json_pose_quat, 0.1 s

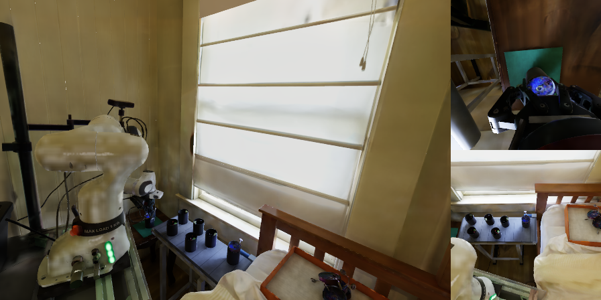R 263 555 -216, 0 -1 -100, -16 99 -1, 62. Camera -13 -613 556, 59 78 -22, 81 -58 7
{"arm": {"position": [0.263, 0.555, -0.216], "rotation": [0.001, -0.082, 0.997, -0.003], "gripper": 0.062}}

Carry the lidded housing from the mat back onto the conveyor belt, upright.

{"arm": {"position": [0.262, 0.557, -0.214], "gripper": 0.022}}
